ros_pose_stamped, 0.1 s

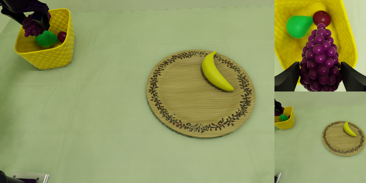R 443 36 163, 19 8 -98, -20 -97 -12, 66. Camera -31 -333 511, 54 12 -83, 5 -99 -11
pose: {position: {x: 0.4429, y: 0.0363, z: 0.1630}, orientation: {x: -0.989, y: 0.106, z: -0.090, w: 0.053}}
gripper: {position: 0.0659}

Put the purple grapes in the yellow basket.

pose: {position: {x: 0.4454, y: 0.0495, z: 0.1700}, orientation: {x: -0.990, y: 0.086, z: -0.093, w: 0.056}}
gripper: {position: 0.0254}
